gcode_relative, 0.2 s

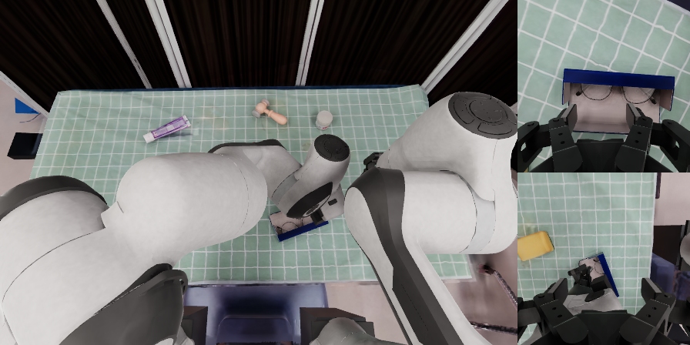R 326 -246 304, 0 1 -100, -100 -2 0, 85. L 356 -158 83, -13 -2 -99, -43 90 4, 57. Camera 158 -14 880, 37 0 -93, 1 -100 0

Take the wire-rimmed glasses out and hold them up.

T2 G91 G1 X-2.5 Y-3.9 Z-1.8 A-1.0 B-1.2 C-4.4 S57.0
